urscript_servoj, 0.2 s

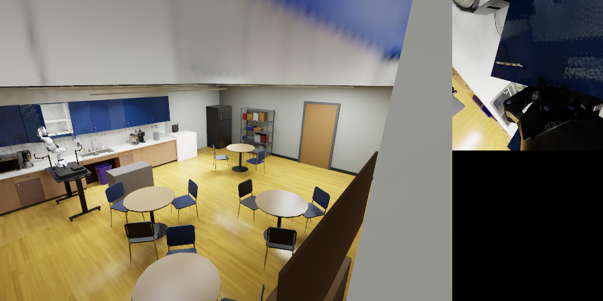R joints -18 -75 21 -130 9 116 103, 298 102 777, 83 -23 -51, 49 -13 86, 0. Camera -5856 957 1906, 64 -71 -30, -74 -67 0
servoj([-0.3183, -1.3035, 0.3639, -2.2687, 0.1518, 2.0231, 1.7930])
rq_move(255)

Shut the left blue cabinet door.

servoj([-0.3364, -1.2050, 0.3342, -2.2672, 0.1515, 2.1050, 1.7506])
rq_move(254)
